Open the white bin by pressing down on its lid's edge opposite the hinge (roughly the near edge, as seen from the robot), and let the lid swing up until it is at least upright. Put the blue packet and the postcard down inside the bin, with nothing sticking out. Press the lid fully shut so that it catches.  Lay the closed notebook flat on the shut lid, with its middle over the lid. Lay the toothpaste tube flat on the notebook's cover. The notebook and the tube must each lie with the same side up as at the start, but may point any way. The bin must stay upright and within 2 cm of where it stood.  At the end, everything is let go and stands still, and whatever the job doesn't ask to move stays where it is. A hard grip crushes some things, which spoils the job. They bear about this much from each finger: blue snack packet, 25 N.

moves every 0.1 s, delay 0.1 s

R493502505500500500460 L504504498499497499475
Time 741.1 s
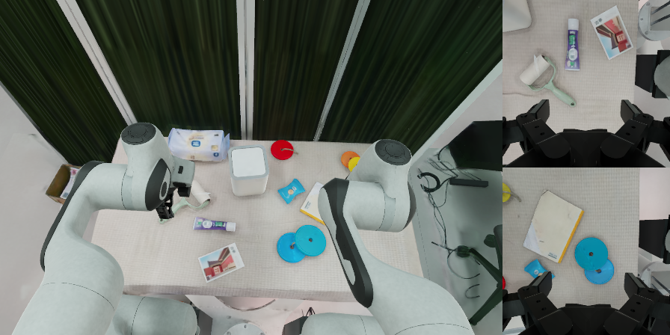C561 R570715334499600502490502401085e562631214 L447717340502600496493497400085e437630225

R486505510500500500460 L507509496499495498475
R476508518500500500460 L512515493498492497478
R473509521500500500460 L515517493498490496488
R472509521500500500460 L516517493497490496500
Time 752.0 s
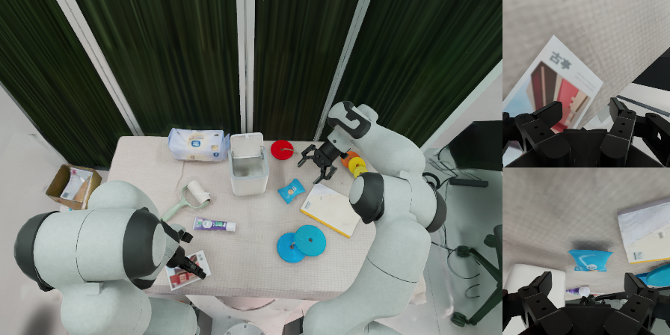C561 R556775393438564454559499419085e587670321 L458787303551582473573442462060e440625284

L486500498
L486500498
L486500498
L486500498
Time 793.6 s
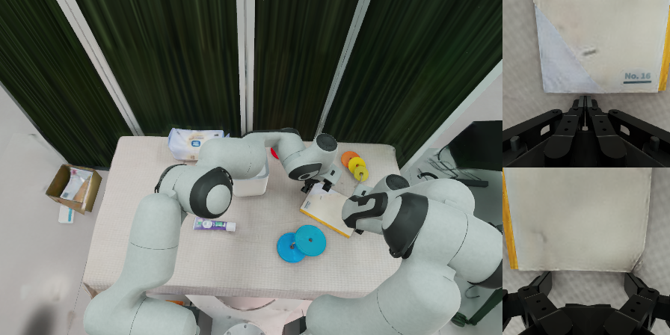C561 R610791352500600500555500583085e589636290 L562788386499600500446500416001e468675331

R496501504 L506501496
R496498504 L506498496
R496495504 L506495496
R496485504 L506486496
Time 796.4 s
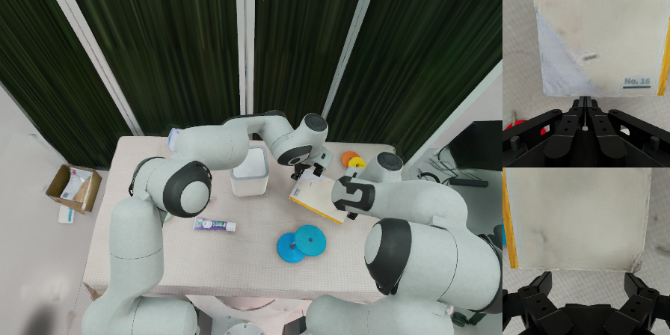C561 R597769359501600500551499586085e575627277 L547766390498600500451499413001e456659326

R466471514500497501500 L473470502499497498499
R466471514500497501500 L473469502500498498499
R466471514500497501500 L474469502500498498499e486475480
R466471514499497501500 L474470502499497499499e490477479
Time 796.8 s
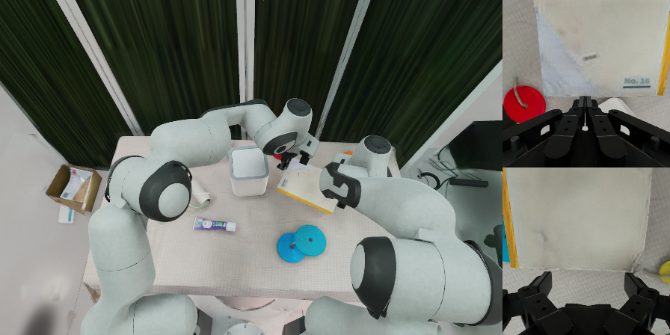C561 R584756365501600501546499589085e568624271 L534753393499600500455500411001e448649321

R466472514499496501500 L474471502499497499499
R465473515500496501500 L473473503499498499499
R465480514500497501500 L473480503499498498499
R464487513500498501500 L473486503499498498499
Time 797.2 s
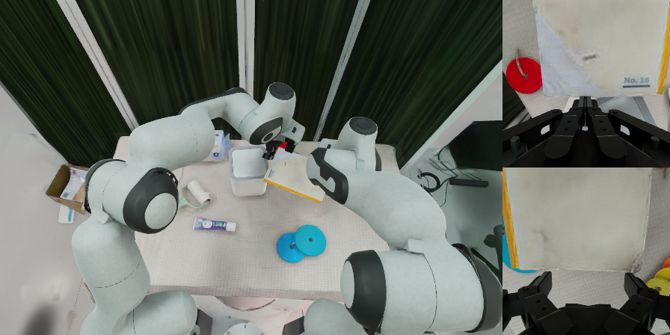C561 R572745370501600500542499591085e564624268 L520742396498600500459499409001e443641313

R473493510 L483494501500498499499
R473498511500498501500 L483497502
R470500514500497501500 L479499503500498499499
R468500514 L477499505500498498499
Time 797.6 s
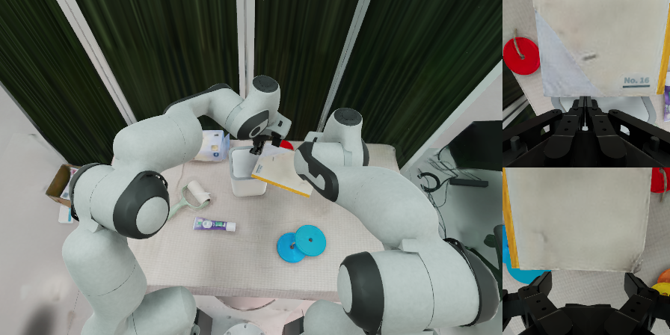C561 R561742374500600500540500592085e563624269 L509739399498600500462499408001e439638309

R468499513500498500500 L478500505500498498499
R469499513500497500500 L478500503
R469500513 L478499503500498499499
R468501514500498501500 L478499505500498498499
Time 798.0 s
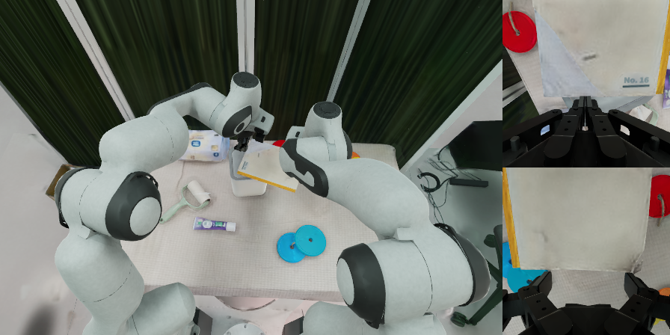C561 R549742380500600500537500593085e563625274 L496739402498600500465499406001e436637307

R468500514500497500500 L478500505500498498499
R469500513 L479500504e500495493
R469503513500498501500 L479503504500499498499e500497495
R469505514500497501500 L479505504500498499499
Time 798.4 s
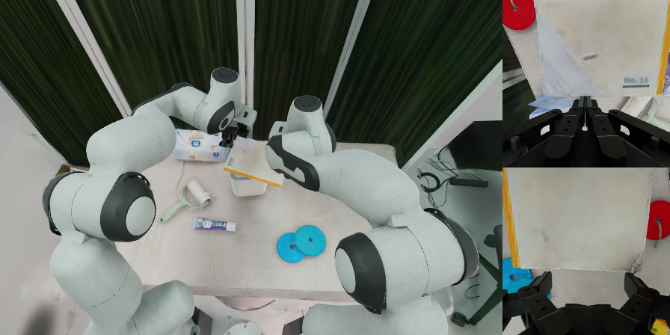C561 R538742384501600500534500594085e564627280 L484739405499600500468500405001e433635305

R475504511 L485504503
R482508508 L493510502
R489513506 L500515500
R488517505 L499517500
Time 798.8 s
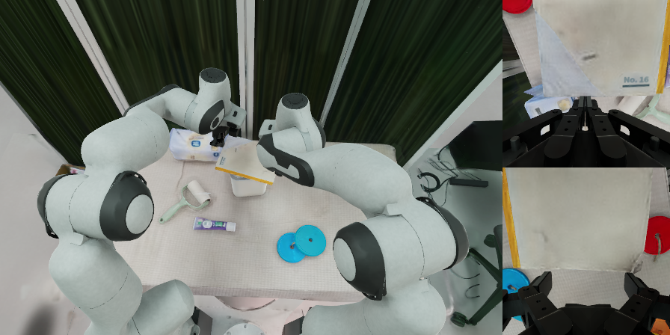C561 R531745387501600499532500595085e564630286 L476742407499600500469500405001e432636305

R491514505 L502514500
R496504504 L508506499
R496500503 L507502498
R495500503 L506501498
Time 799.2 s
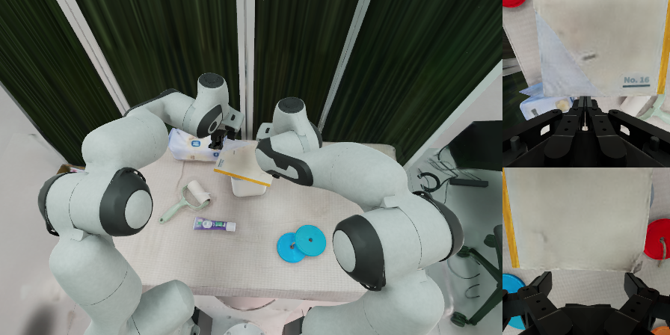C561 R530749388501600499532501595085e564631289 L475746408499600500469500405001e430637307

R495500503 L506501498
R499500502 L504501499
R502500501 L501501499
R507494499 L497497501
R511487498 L492493502
R507476495500499500473 L488481504
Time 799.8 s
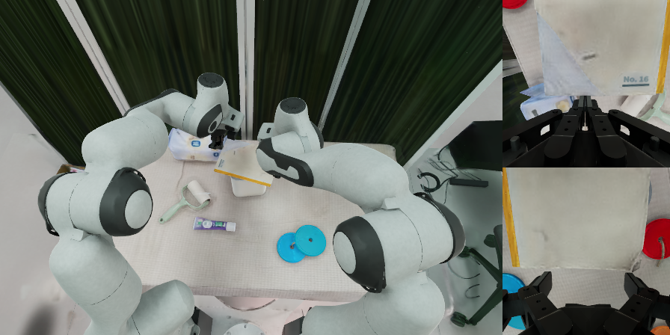C561 R531748388500600500532500595085e564630287 L475745408500600500469500405001e430637306

R500470492500499500473 L487471504
R485477485500499500476 L487475512
R478487480499498500486 L484486519
R476496481 L484497521
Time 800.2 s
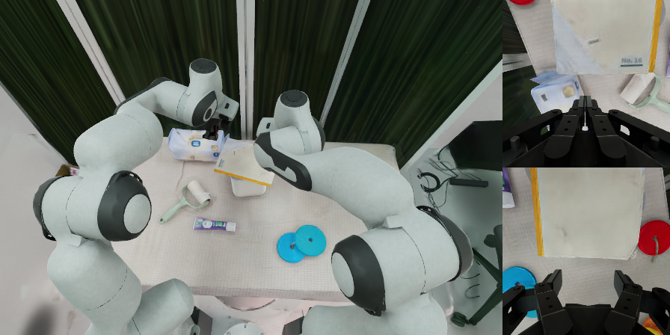C561 R528738383500600501530499596060e562627279 L470735412500600500469500405001e430636305

R477497483500499500500 L483499523
R477497482500498500500 L484498524
R473500479500498500500 L482499528
R483500487 L487502520
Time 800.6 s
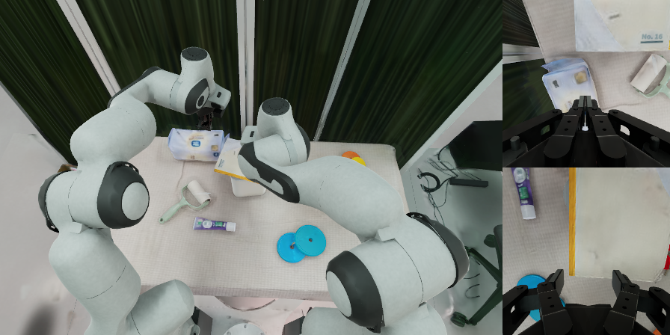C561 R516736375500600500526500596058e558626275 L464735422500600500469500405001e428641311

R484503488500499501500 L491501512e503507509
R480506485500498501500 L494499508e505503505
R471507480 L492498510
R482504487500499500500 L492500507
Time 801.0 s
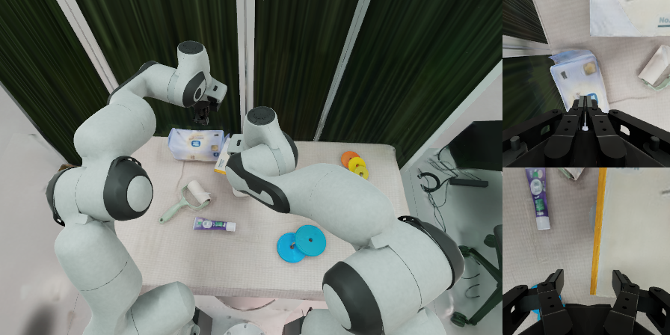C561 R506738369500600500524500597058e556625273 L461735428500600500469500405001e428644315

R486507490500498500500 L495502503
R482513488 L498501500
R473517482500498500500 L498500500
R483511489 L496500500
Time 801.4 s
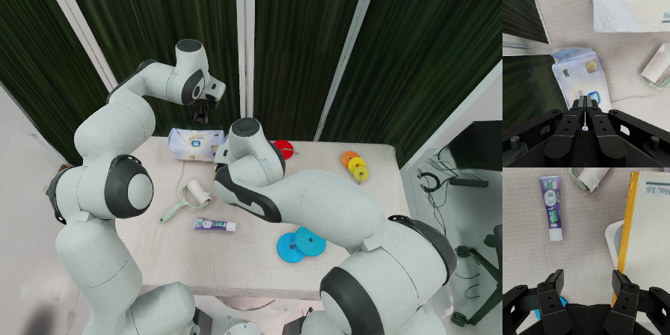C561 R497742362500600500521501598058e555625273 L460735429501600500469500405001e427646316

R488512494501499500500 L498500500
R485519492 L499499500
R477526485500498500500
R486517491
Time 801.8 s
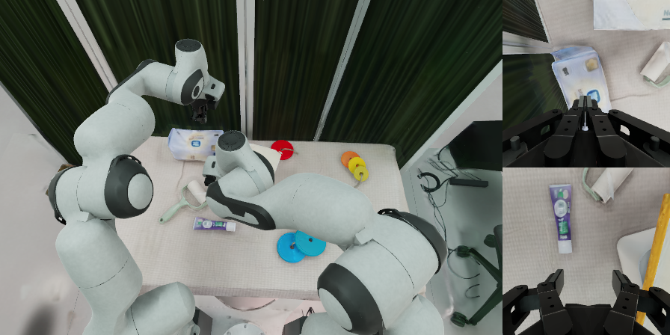C561 R489748357500600500519500598058e554627276 L460735429500600500469500405001e427646316

R490516495501499500500
R487521493501498500500
R480530487
R488520494500499500500
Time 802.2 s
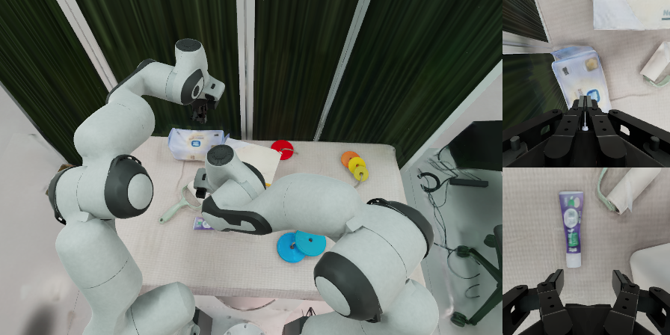C561 R482757352500600500516500599058e552629282 L460735429500600500469500405001e427645316

R493517498
R492517497500499500500
R488522494500498500500
R492518498
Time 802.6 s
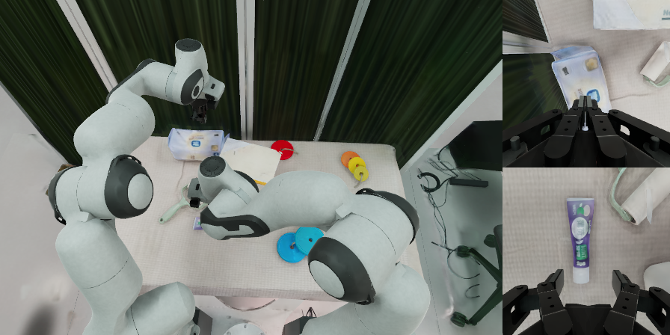C561 R477765348500600500514500599058e551632288 L460735429500600500469500405001e427645316

R496512501
R497508499
R497507500
R498506501501499500500
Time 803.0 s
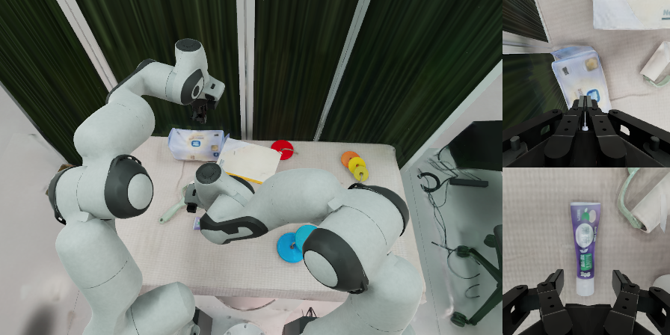C561 R475770347500600500513500599058e549635292 L460735429500600500469500405001e427645316

R497508501
R497508500
R498507500
R498506501
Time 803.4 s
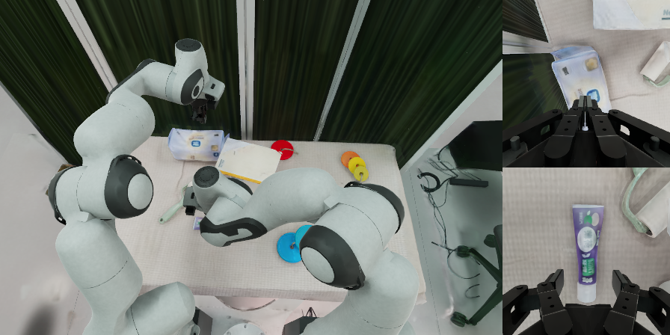C561 R473772346500600500512500599058e548636294 L460735429500600500469500405001e427645316

R499504502
R500503502
R501501503
R501501502
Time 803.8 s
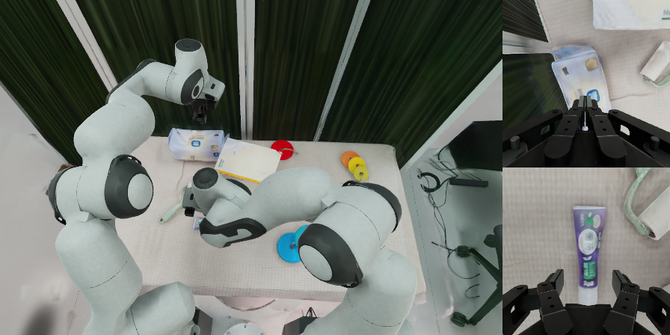C561 R473773346500600500512500599058e547637294 L460735429500600500469500405001e427646316

R501501502
R501501502
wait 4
R501506500
R501512499
R501523499
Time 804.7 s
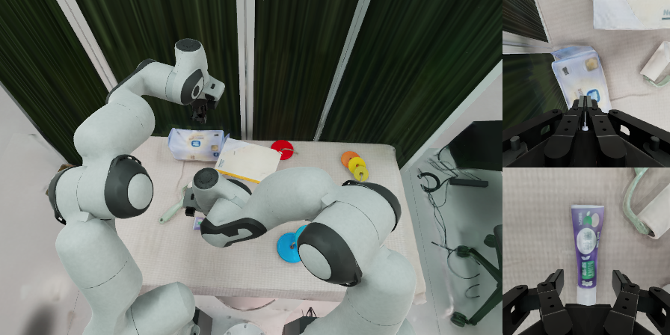C561 R473775346500600501512499599058e547638296 L460735429500600500469500405001e427646316

R502529499
R501526500
R500520501
R499510502
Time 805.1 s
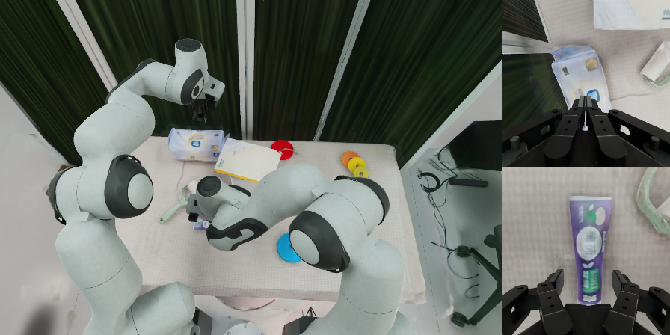C561 R474786345500600500512500599058e545642301 L460735429500600500469500405001e427646316

R499506501
hold
hold
R500499500500500500460
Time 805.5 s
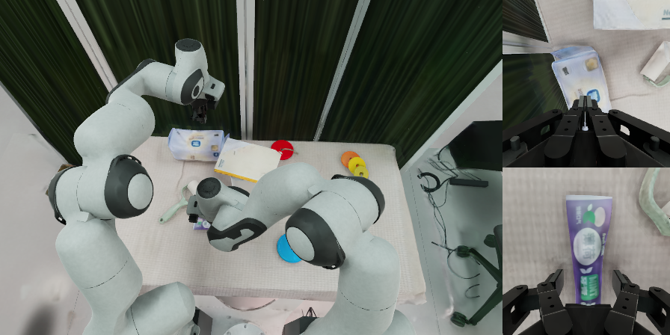C561 R474788346500600501512499599058e544644303 L460735429500600500469500405001e427646316

R500500500500500500460
R500500500500500500460
R500500500500500500460
R500500500500500500464
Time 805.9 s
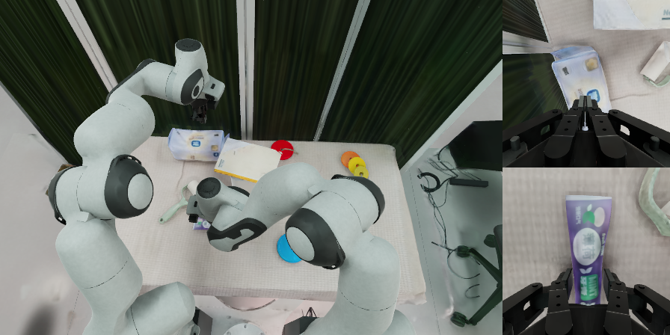C561 R474788346500600501512499599036e544644303 L460735429500600500469500405001e427646316

R500500500500500500464
R500500500500500500464
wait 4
R501493500
R501486500
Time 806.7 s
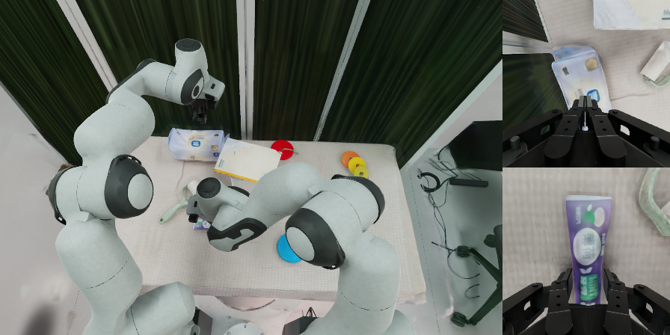C561 R473788346500600501512499599035e544644302 L460735429500600500469500405001e427646316

R501471499
R501462498
R501468498
R501479498
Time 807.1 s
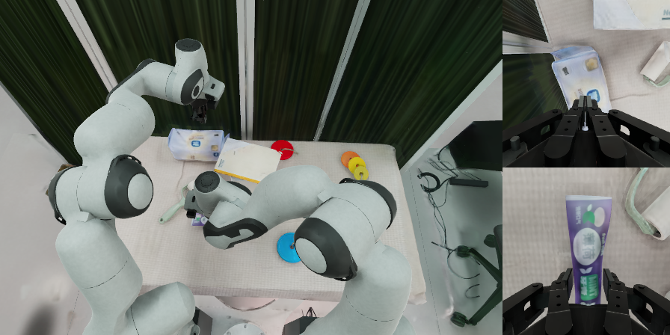C561 R473777346500600501512499599035e547639297 L460735429500600500469500405001e427646316

R501494498
R501498499
hold
hold
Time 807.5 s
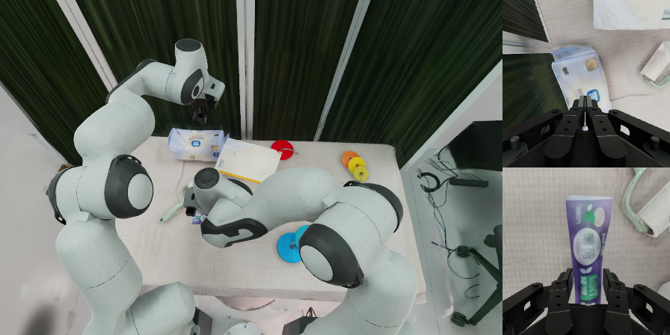C561 R474773346500600501512499599035e548636294 L460735429500600500469500405001e427646316

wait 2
R503491503499502500490
R505483506499504500490
R509467514500507500490
R511457516500511500490
R515452521500512500490
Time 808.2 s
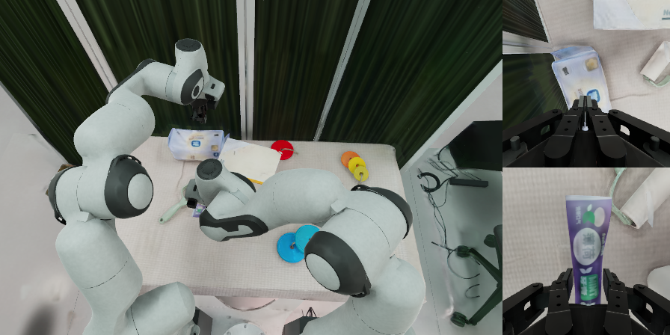C561 R476764350500600501521500598035e550633289 L460735429500600500469500405001e427646316

R516454523499512500490
R517459527499512500490
R519462530499512500490
R519472529500510500490
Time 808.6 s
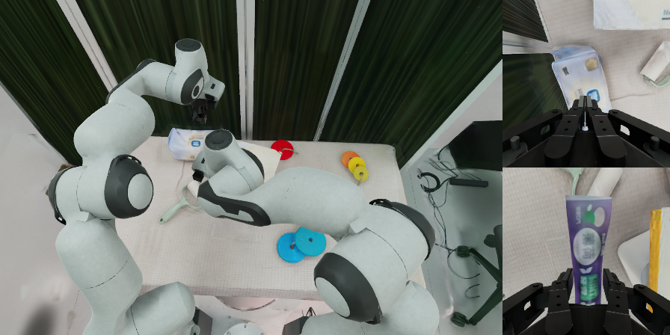C561 R484745361500600501539500592035e553628280 L460735429500600500469500405001e427646316

R517482526500508500490
R515487525499508500490
R509492516499505500490
R510495519500505500490
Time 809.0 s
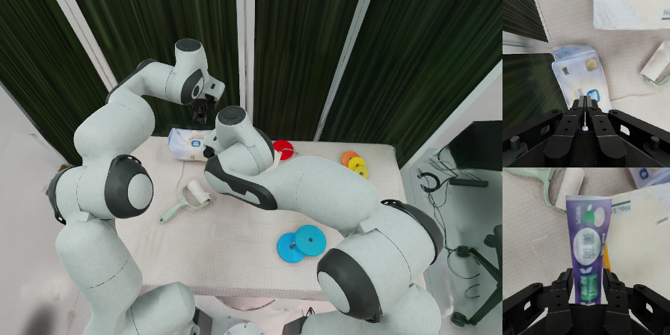C561 R491737371500600500551500586035e555628281 L460735429500600500469500405001e427646316

R514499522500507500490
R520497532500508500490
R513499521500505499490
R509503518500505499490
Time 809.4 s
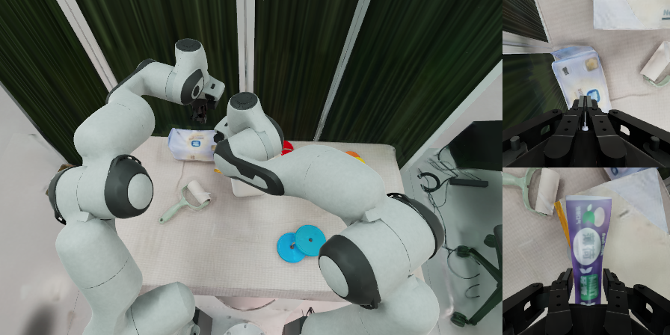C561 R498735381499600500559500581035e557630285 L460735429500600500469500405001e427646316

R512506522500507499490
R518507529500507500490
R513514522500505500490
R504519510
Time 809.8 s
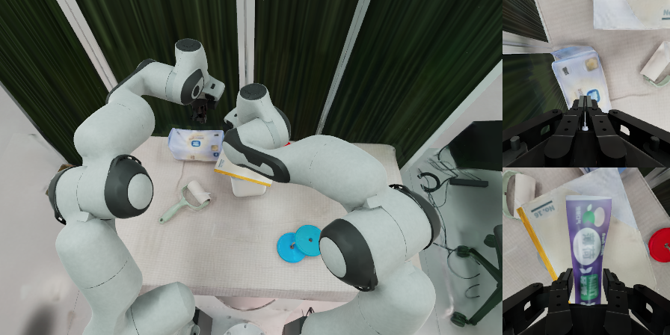C561 R504738389499600500566501575035e558633291 L460735429500600500469500405001e427646316

R500517505
R502514504
R501506502
R500503501
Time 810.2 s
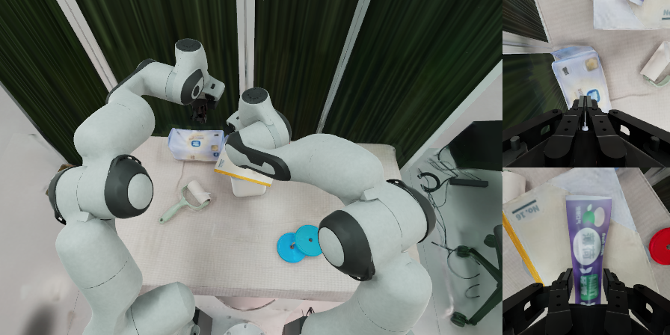C561 R504744391500600500566500575035e558635295 L460735429500600500469500405001e427646316

R500502501
R501502502
R500502502500501500523
R500501501500501500523
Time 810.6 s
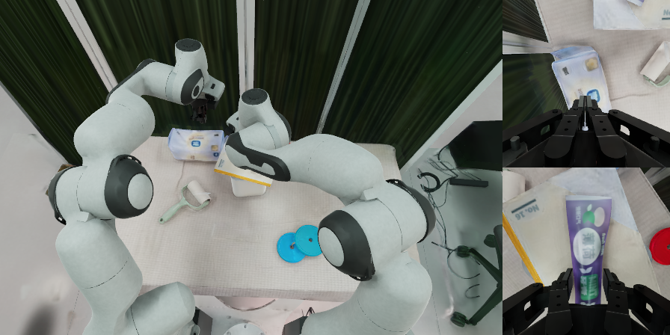C561 R504745391500600500567500575035e558635295 L460735429500600500469500405001e427646316

R500501501500501500523
R500500501500500500516
R500501501500500500507
hold
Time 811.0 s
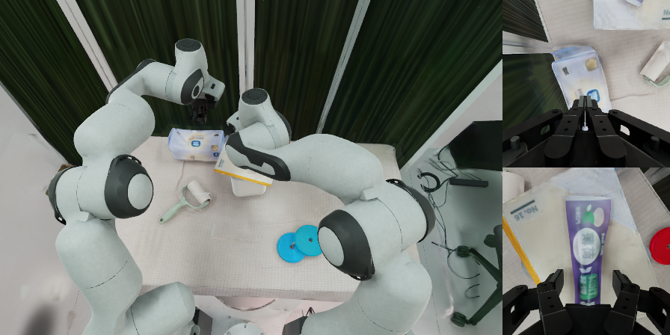C561 R504745391500600500567500574058e558635295 L460735429500600500469500405001e427646316

hold
hold
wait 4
R500493500
R500486500
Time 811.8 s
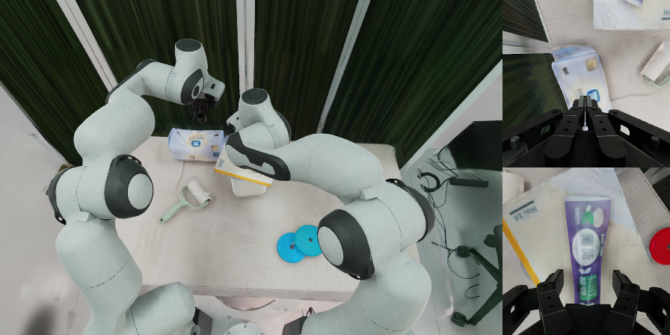C561 R504745392500600500567500574058e558635295 L460735429500600500469500405001e427646316

R501469498
R501457495
R502450493
R503451491
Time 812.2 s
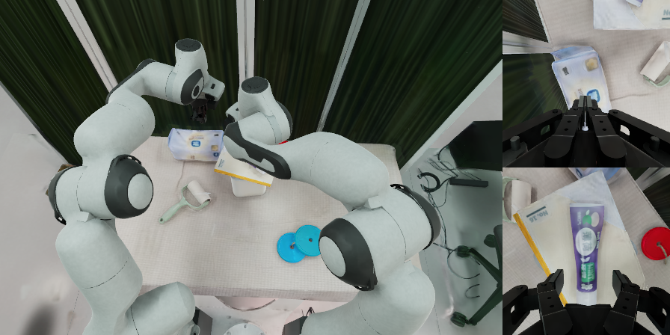C561 R504731391500600501567500574058e558632290 L460735429500600500469500405001e427646316

R503465492
R503476494
R501492497
R500498499
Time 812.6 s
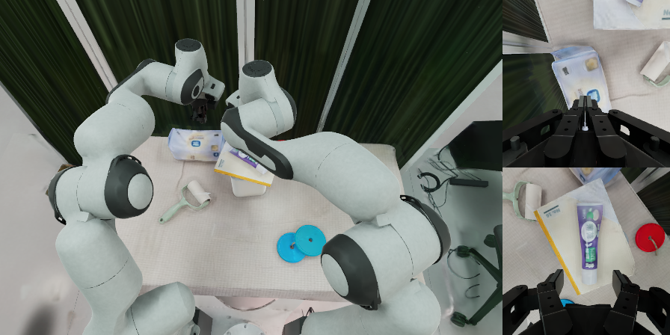C561 R505717389500600500567500574058e558629284 L460735429500600500469500405001e427646316

hold
hold
hold
hold
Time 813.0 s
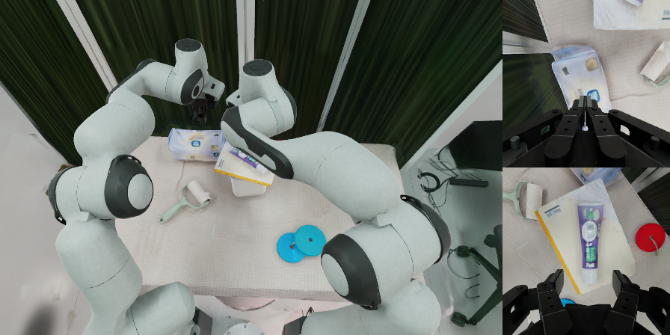C561 R505717389500600500567500574058e558629284 L460735429500600500469500405001e427646316

hold
hold
hold
hold
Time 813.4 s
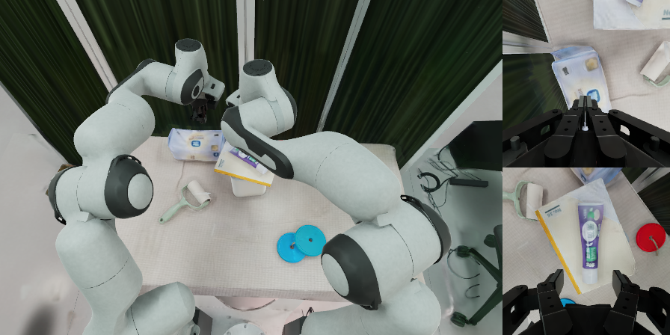C561 R505717389500600500567500574058e558629284 L460735429500600500469500405001e427646316

hold
hold
hold
hold
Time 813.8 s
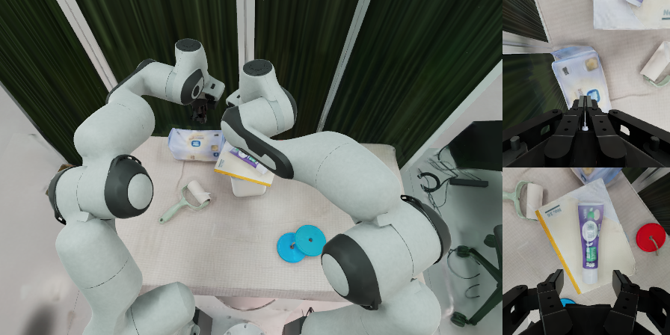C561 R505717389500600500567500574058e558629284 L460735429500600500469500405001e427646316

hold
hold
